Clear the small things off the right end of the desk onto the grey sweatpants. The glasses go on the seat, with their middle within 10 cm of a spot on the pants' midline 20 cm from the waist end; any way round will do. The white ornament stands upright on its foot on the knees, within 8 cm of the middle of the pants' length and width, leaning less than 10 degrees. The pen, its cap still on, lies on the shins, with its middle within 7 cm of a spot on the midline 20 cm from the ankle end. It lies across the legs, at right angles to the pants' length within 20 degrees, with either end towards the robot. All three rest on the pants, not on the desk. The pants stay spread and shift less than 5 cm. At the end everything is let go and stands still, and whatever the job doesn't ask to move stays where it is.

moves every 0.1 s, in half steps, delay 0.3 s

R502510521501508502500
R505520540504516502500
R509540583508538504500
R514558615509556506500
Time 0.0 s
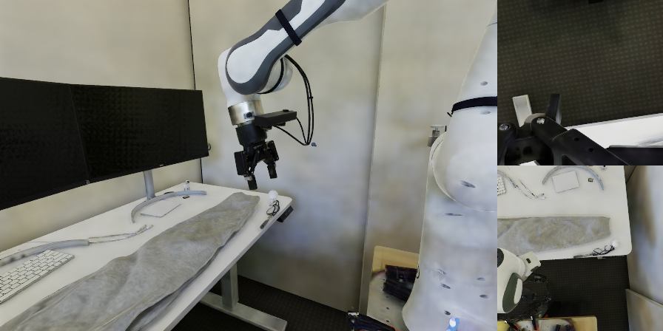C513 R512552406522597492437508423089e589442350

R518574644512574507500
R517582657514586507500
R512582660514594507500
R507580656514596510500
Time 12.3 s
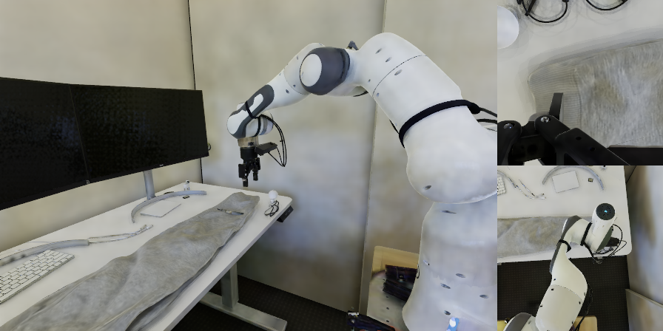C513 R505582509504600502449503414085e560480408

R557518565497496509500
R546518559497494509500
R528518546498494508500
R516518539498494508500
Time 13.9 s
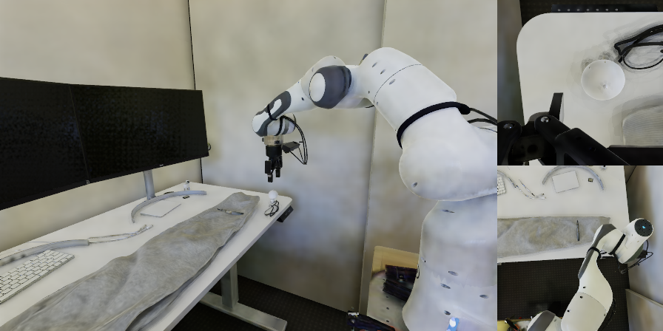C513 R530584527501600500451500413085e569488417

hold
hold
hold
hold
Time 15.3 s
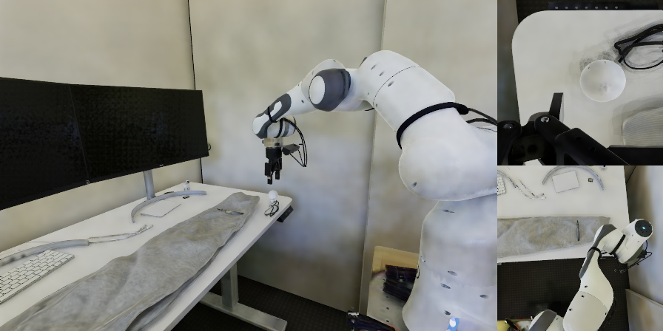C513 R530588527500600499451499413085e569490418

R496550512
R494532513
R495520515
R495512515
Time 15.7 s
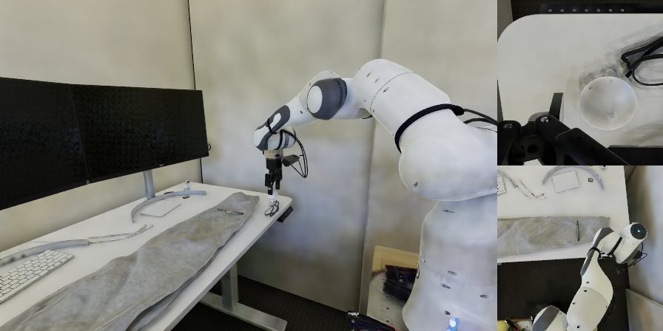C513 R530600526500600498451498413085e568495420

R495508515
R495506515
R495506515
R495506515
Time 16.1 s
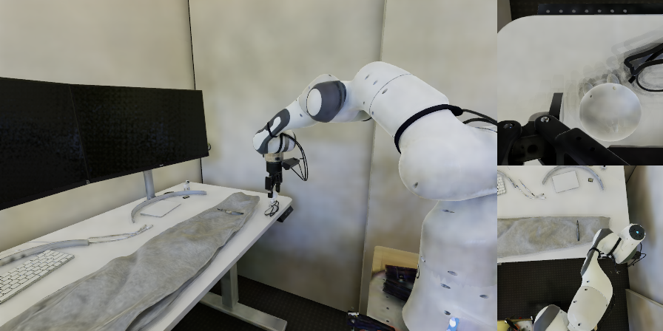C513 R530603526500600498451498413085e568497421

R496506512
R497504509503500498460
R499504506502500499460
R499502503501500497460
R498500501501500497460
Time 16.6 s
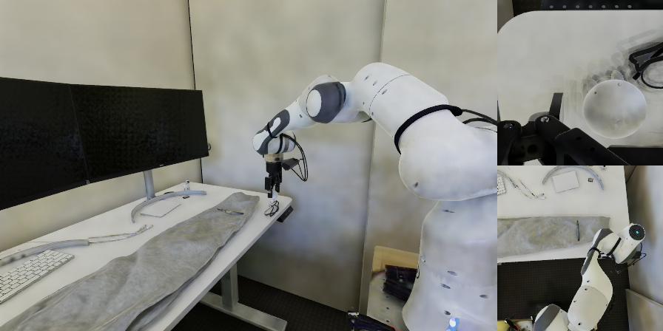C513 R530604527499600499451499413083e568498421

R500498500501500497460
R501498497501500497460
R503498498501500497460
R506498498501502497460
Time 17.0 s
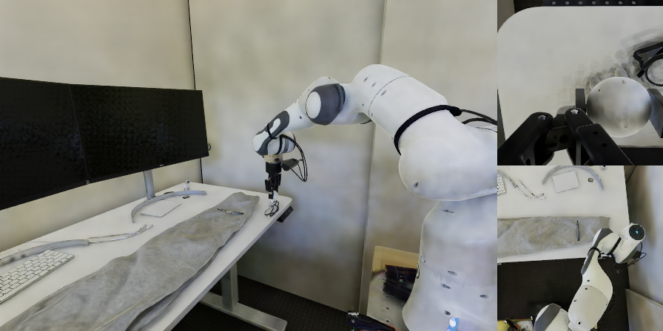C513 R529604528499600500451499413051e568499421

R506476498501502497460
R506454498
R505442497
R504434492
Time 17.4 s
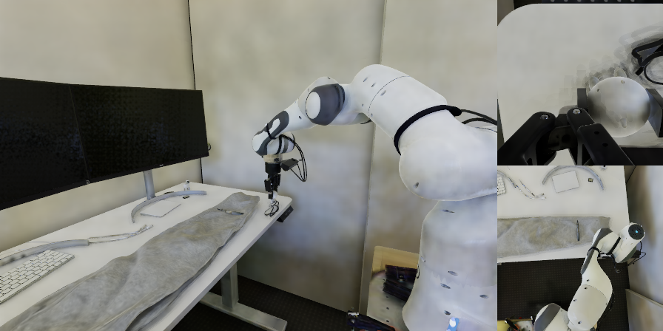C513 R529604528499600500451500413050e568499421

R507448486
R508466483495502496490
R508480480493502497490
R508490480493502497490
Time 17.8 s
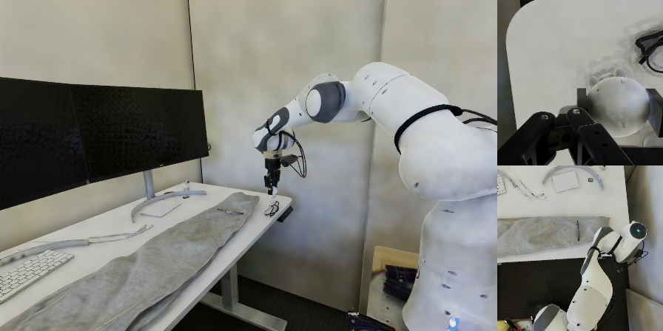C513 R528599530499600502451501413050e568497421

R510490482495502496490
R508490483
R507490486
R504490488
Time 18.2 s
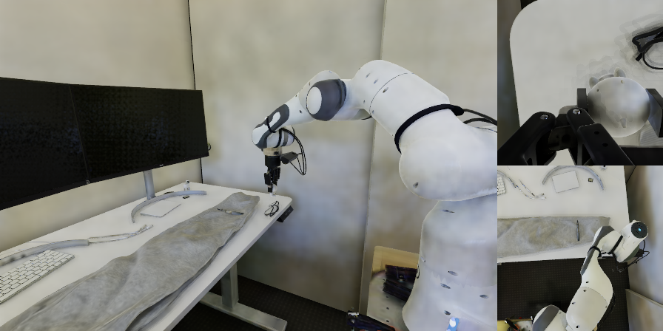C513 R528597530499600502451501413050e568496420

R503492491
R502496492
R503500493
R502502496
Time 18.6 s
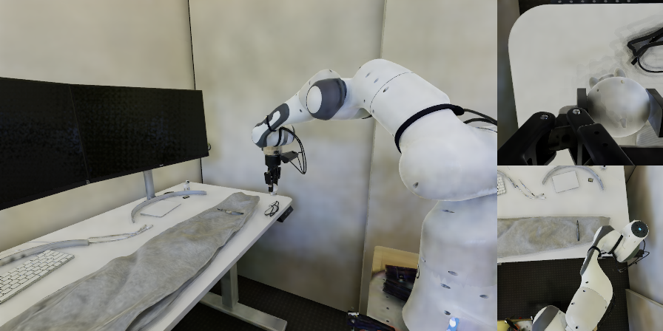C513 R529595529500600500450500413050e568495420

hold
hold
hold
hold
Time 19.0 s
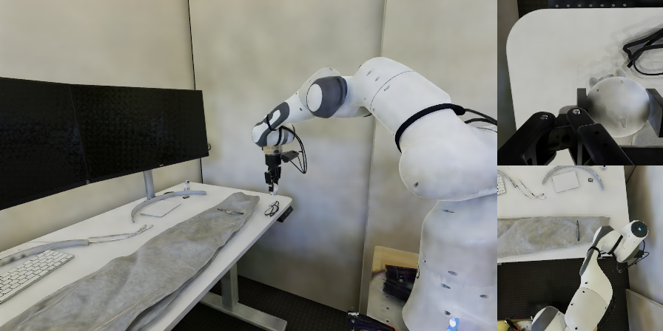C513 R529595528501600500450500413050e568494420

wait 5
R496482501
R493462497
R474440474
R457426449
R431436409
R410452377
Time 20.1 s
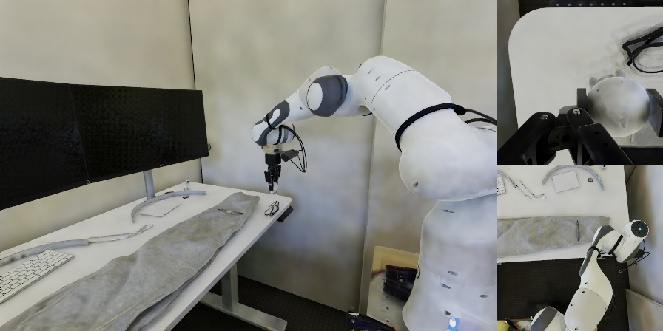C513 R529593528501600501450501413050e567492419

R398474356
R395490351
R397498350
R399500353
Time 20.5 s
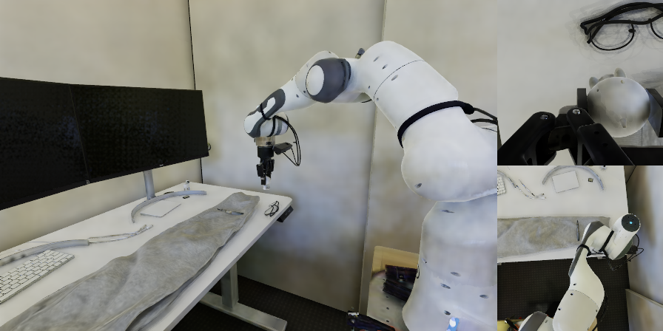C513 R518584518501600501450501413050e565483412

R399498358
R400496362
R398494363
R398494366
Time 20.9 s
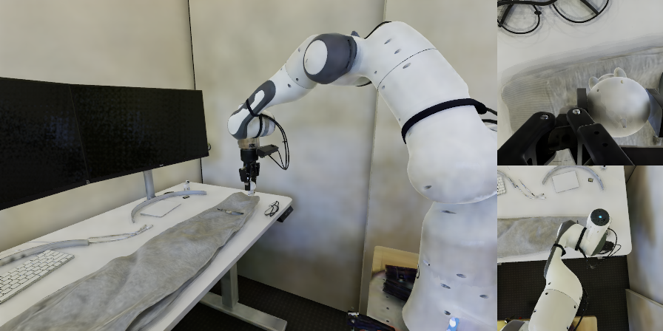C513 R500583496501600500451500413050e559473403

R394494368502500503490
R394496371
R393496374
R393496374
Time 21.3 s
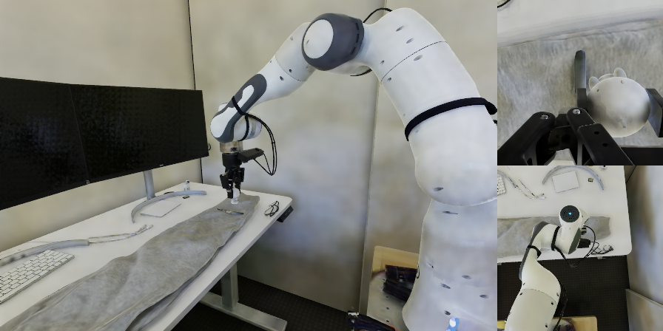C513 R483583475501600500451500413050e555468394

R394500378
R394506383
R407526403
R418546420
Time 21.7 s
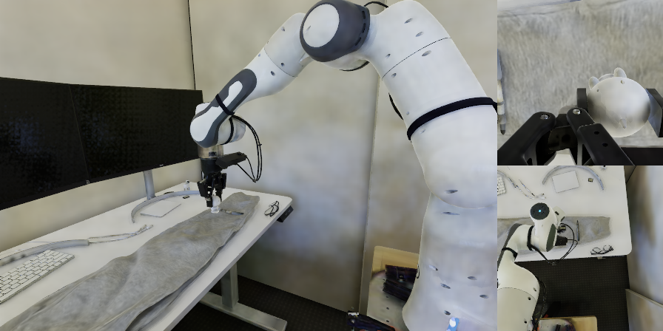C513 R467583455501600500451500413050e550466387

R442566455
R458582480
R473578499
R479568509
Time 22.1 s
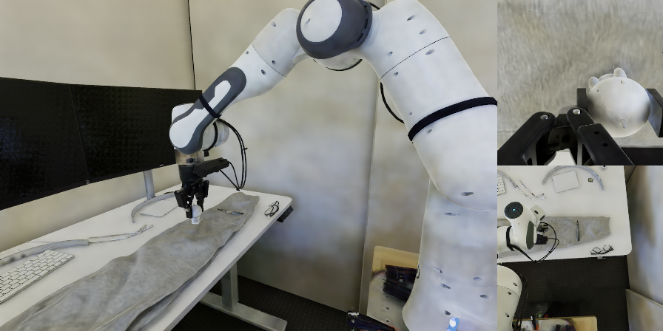C513 R454585437501600501451501413050e546467382

R482550512
R480534513
R480520513
R480512513
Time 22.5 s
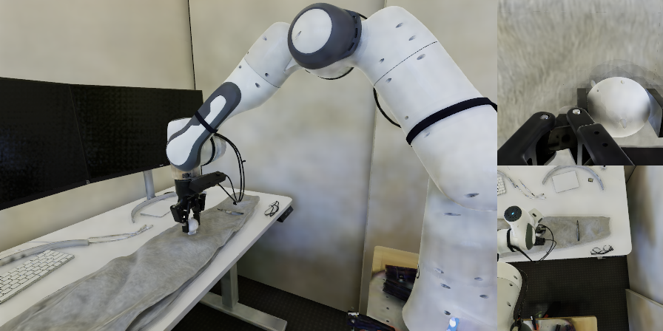C513 R452596434501600500451501413050e542471383

R481508515
R481508515
R481508515
R483508514
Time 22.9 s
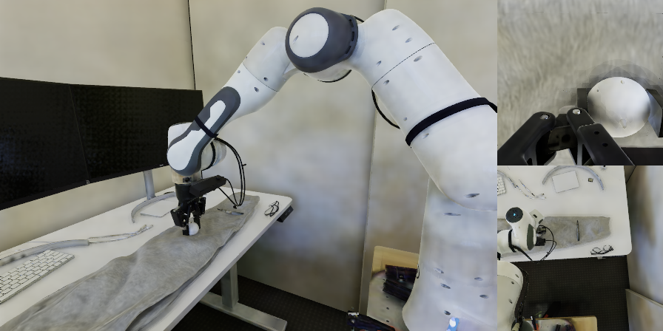C513 R452598434501600500451501413050e541472384

R485508510499502503535
R490508507498500501535
R495504503498500501535
R498500501498500501527
R501498497498500501518
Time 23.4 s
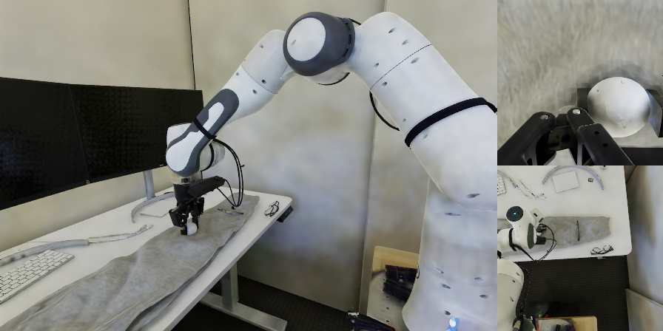C513 R450599436500600501451501413054e540474385

R502496496498500501509
R503498493
R503498493
R503498493
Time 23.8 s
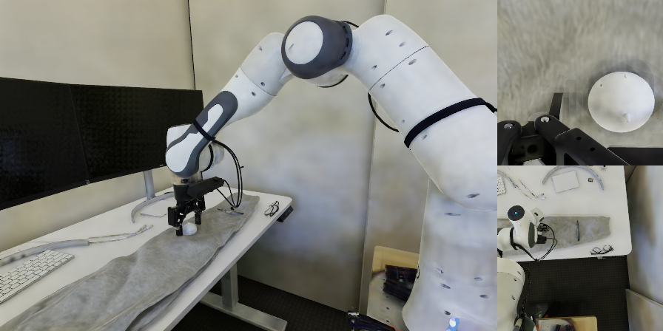C513 R449599437500600501450500413085e540475386

R504498495
R504498495
R505498497
R505498497
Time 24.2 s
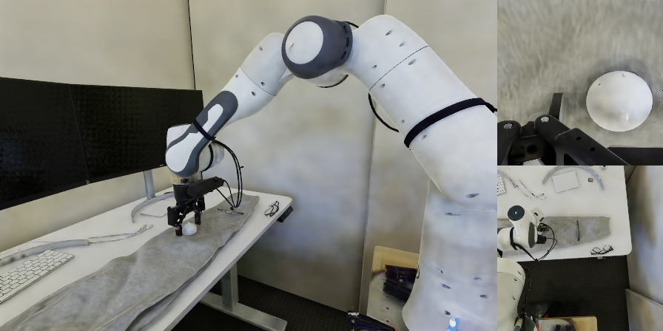C513 R449599436499600500450500413085e540475386

R505498497
R505498497
R502498496
R502496496
R501496497
R502496499
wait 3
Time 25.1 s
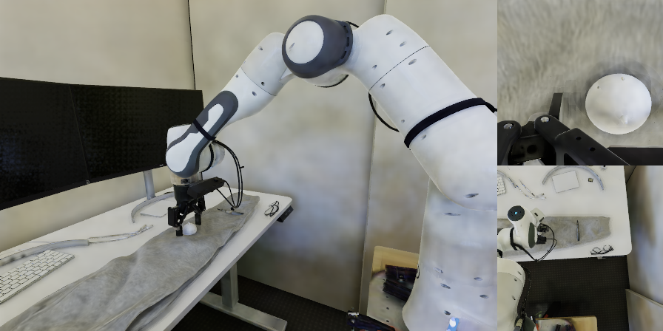C513 R450599436499600500450500413085e540474386

hold
hold
R500480500
R500460500
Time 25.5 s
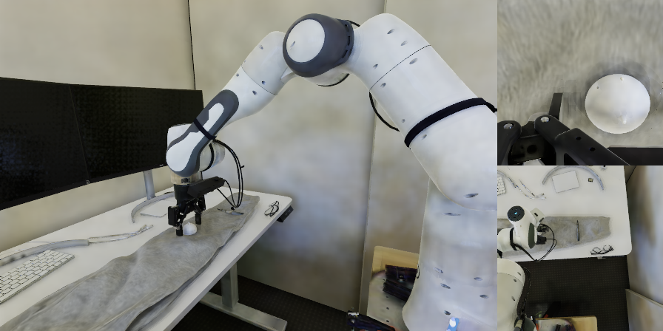C513 R450599436499600500450500413085e540474385

R505426504
R513400506
R545398525498504494500
R572406544498508494500
R605440572497526495500
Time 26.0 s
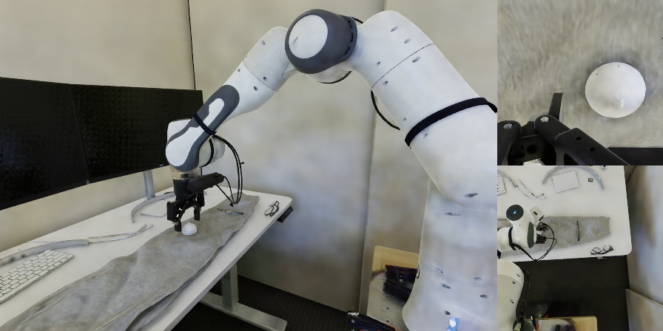C513 R449594437497600501450499413085e542472385

R629470590497544495500
R642498603496558493500
R643512605497570495500
R637516604497576495500
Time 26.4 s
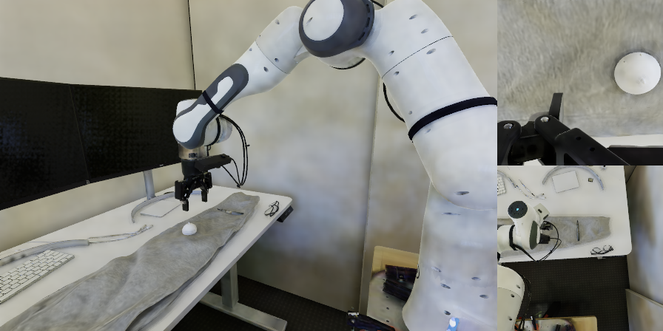C513 R457580445497600501444499417085e549465383

R629516602499580498500
R624514605502584499500
R621514607502586499500
R619514608502584499500
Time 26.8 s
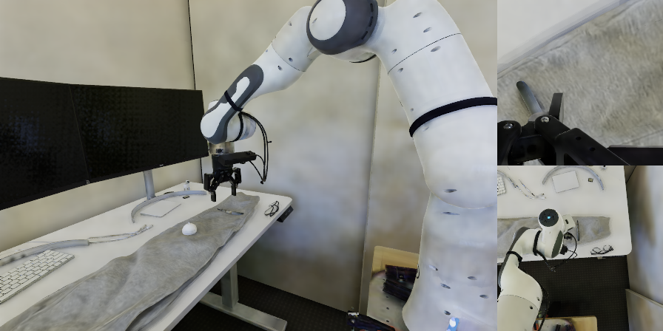C513 R480582463499600500420499440085e555463387

R619516611500584500500
R611520611502578499500
R605526613501574497500
R587526608501562497500
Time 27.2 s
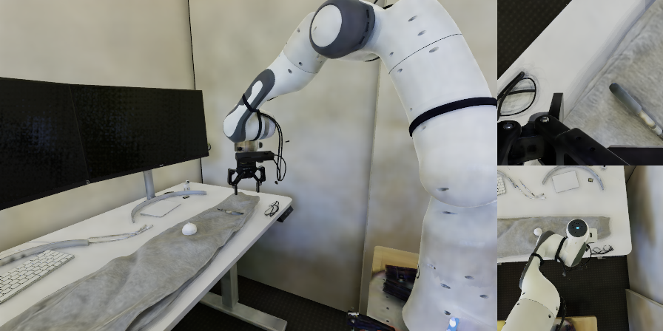C513 R501583479499600500403499477085e559463390

R573526603501554497500
R557524590501540497500
R544522579498532497500
R528518561498520497500
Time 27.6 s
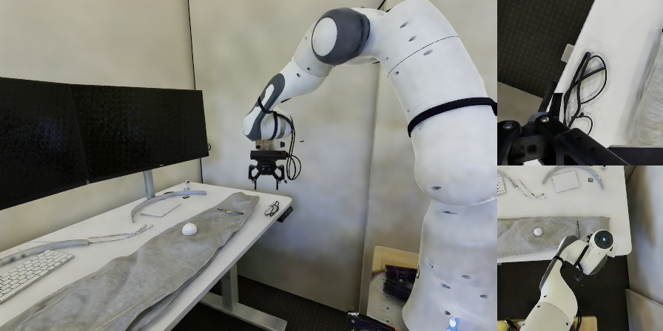C513 R520584493498600501401498512085e563464395

R516514547497512495500
R502512532497508495500
R494510520495504496500
R490508514495504496500
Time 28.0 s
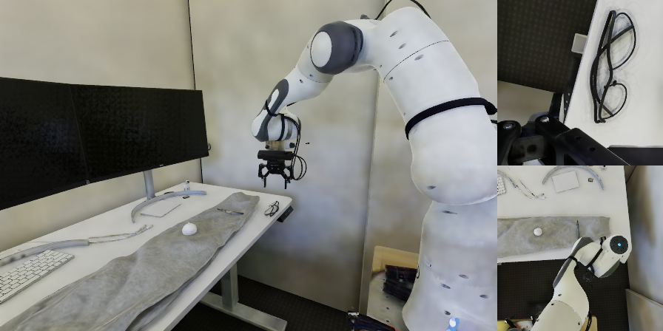C513 R529586503498600502403497526085e564467400

R490508511495504496500
R490508511495504496500
R490508511495504496500
R490506514
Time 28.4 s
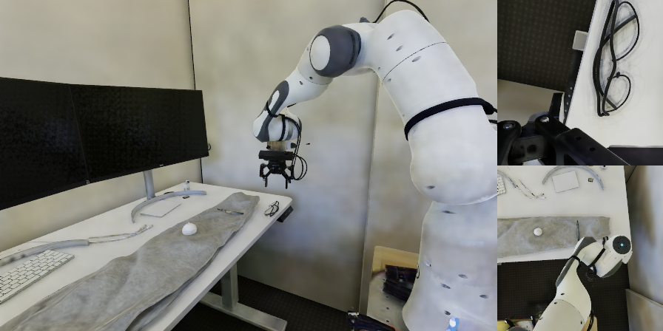C513 R530587505498600502404497527085e564469401

R491500515
R494496513
R498494508
R499494503
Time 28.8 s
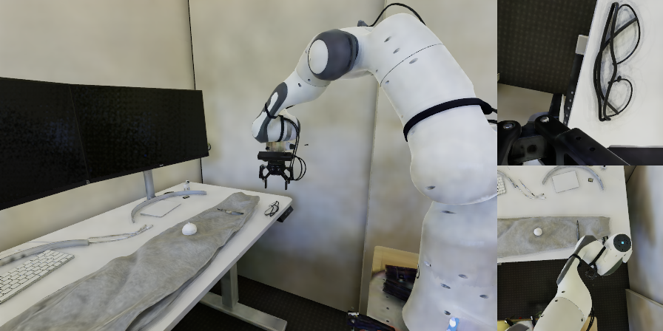C513 R529588505499600500404499529085e563470402

R502496499
R501498497
R502498496
R501498494
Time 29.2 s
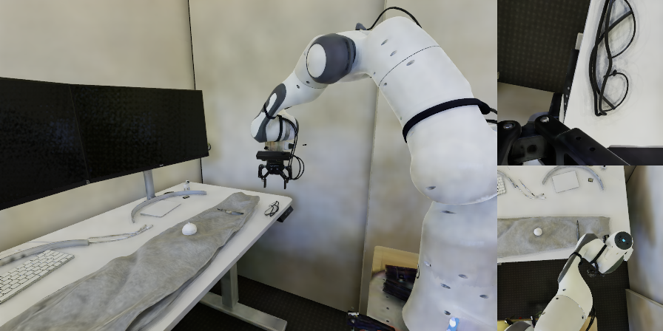C513 R529588506499600500404499529085e563472403

R502498496
R502500496
R502500496
R502500496
R502500496
R502500496
R501516509499502498500
R500534522501504497500
R498568537499508496500
R495600551499512496500
R491612549501508497500
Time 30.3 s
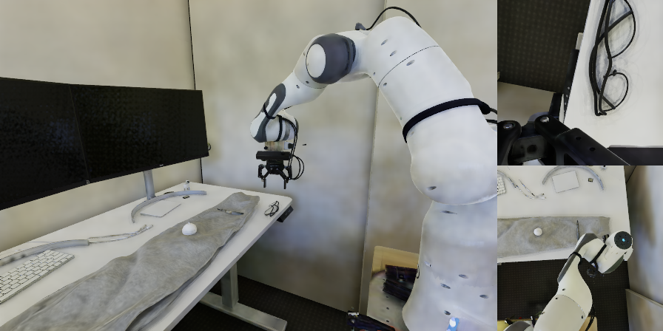C513 R529588506500600500404500529085e562473404

R490616543502506499500
R489596538
R487574535505502504500
R488548532506502506500
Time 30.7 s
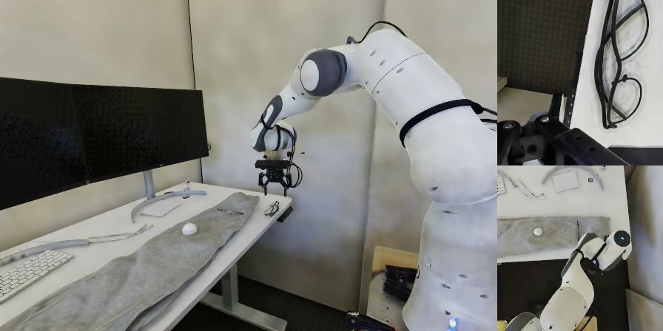C513 R530600508503600498406504533085e560479408

R486532530505502508500
R486518526505502508500
R486512526505502508500
R487510523504502507500
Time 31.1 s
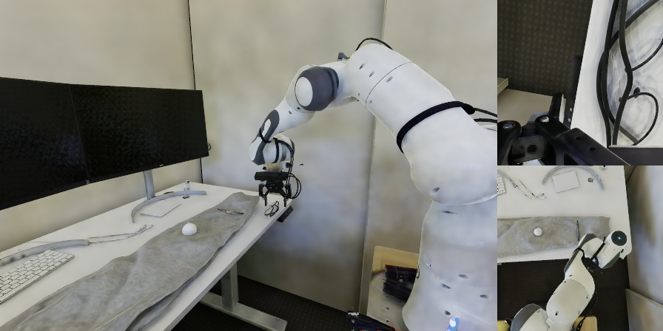C513 R530611509505600498406506534085e558486411

R487508523504502507500
R488510522504502507500
R487510520504502507500
R490510518503500508460
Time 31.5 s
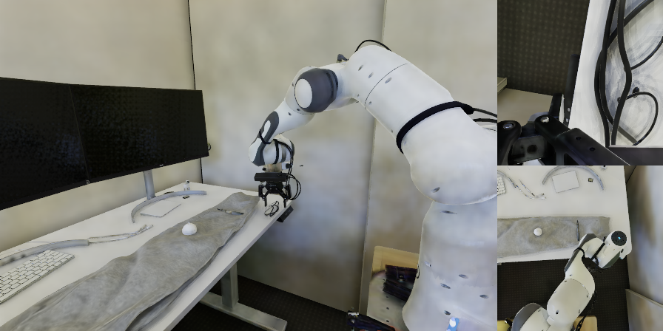C513 R530611510505600498406505534085e557487412

R493510512502500506460
R496506508501498504460
R497502502501498502460
R501504497500498500460
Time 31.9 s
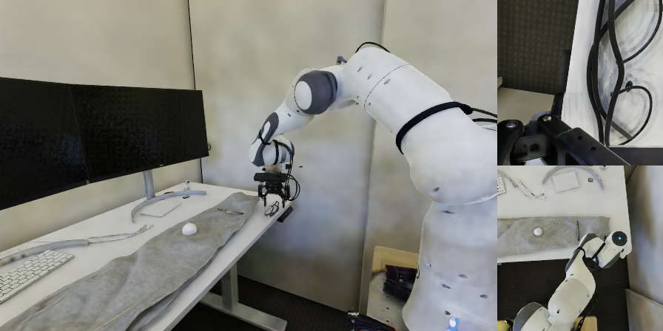C513 R529612512503600500406503535077e558488412

R503506493499498498460
R504508492499498498460
R504508492499498498460
R504486492499498498460
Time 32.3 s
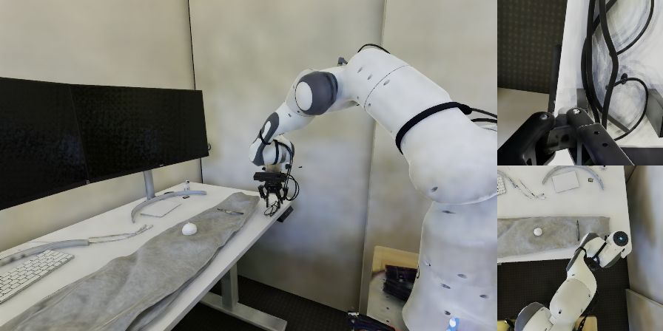C513 R528612513501600500407501536051e558489413

R504464492
R504450492
R504436492
R504438492
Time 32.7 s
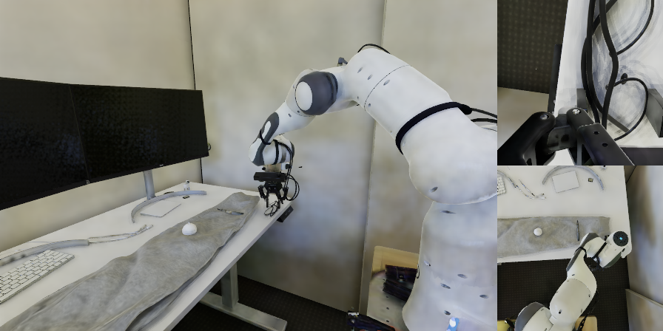C513 R528612513501600500406501535051e558489413

R505444489
R508454487
R509462485
R511464483
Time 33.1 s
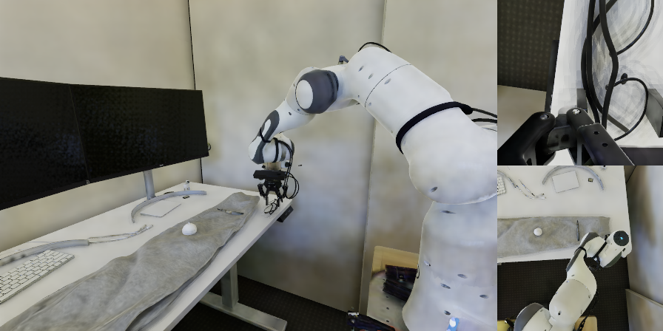C513 R527609514500600501406500534051e558488413

R510466486
R507474488
R505486489
R503498493
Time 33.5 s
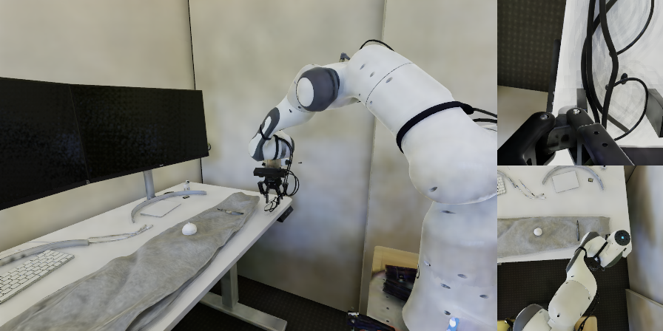C513 R528606514500600500406500535051e559486412

R501506497
R501508502
R502506506
R501504509
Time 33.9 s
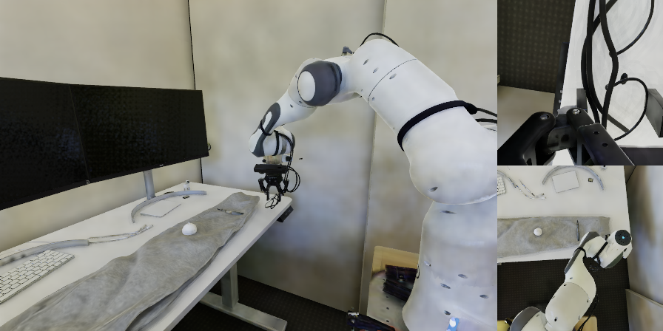C513 R528603512501600499406501534051e559484410

R498502508
R497502509
R496502508
R496502508
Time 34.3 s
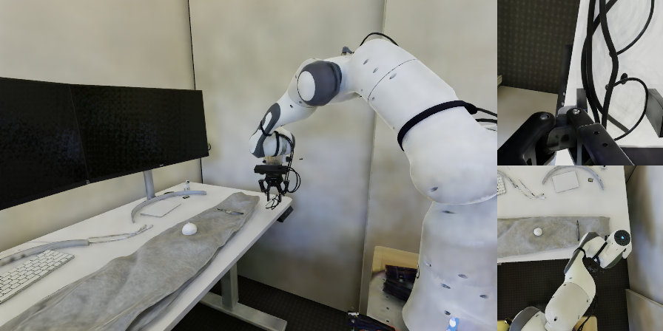C513 R529603511502600499406502534051e559483410

R496502508
R494482506
R493460504
R483424489
R473390470
R448376431
R428374394494498499490
R413400361494488499490
